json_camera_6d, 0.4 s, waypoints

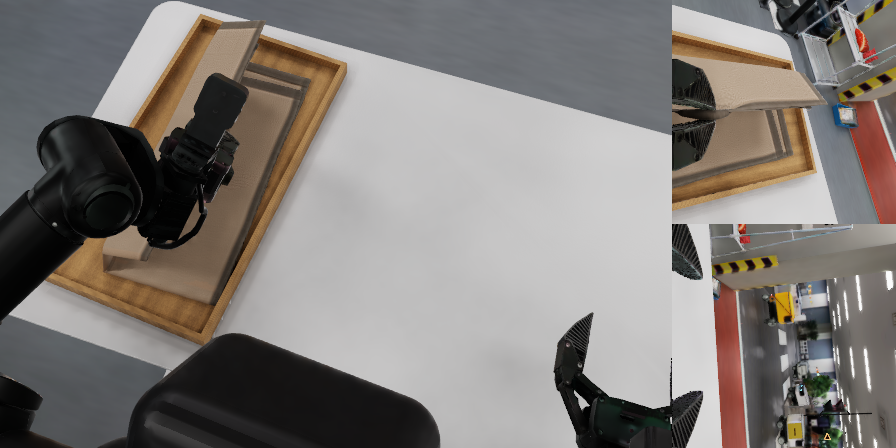R 337 101 945, 27 -84 48, 96 29 -3, 94. L -162 -122 1128, 6 -37 93, 88 46 12, 9. Camera 1087, 0 -45 -89
{"right": {"position": [0.337, 0.101, 0.945], "rotation": [0.107, -0.466, -0.878, 0.958, 0.286, -0.035], "gripper": 0.094}, "left": {"position": [-0.162, -0.122, 1.128], "rotation": [0.469, -0.809, -0.354, 0.881, 0.457, 0.123], "gripper": 0.009}}

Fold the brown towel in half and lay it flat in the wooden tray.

{"right": {"position": [0.337, 0.101, 0.945], "rotation": [0.107, -0.466, -0.878, 0.958, 0.286, -0.035], "gripper": 0.094}, "left": {"position": [-0.130, -0.085, 1.164], "rotation": [0.531, -0.778, -0.336, 0.847, 0.502, 0.178], "gripper": 0.000}}
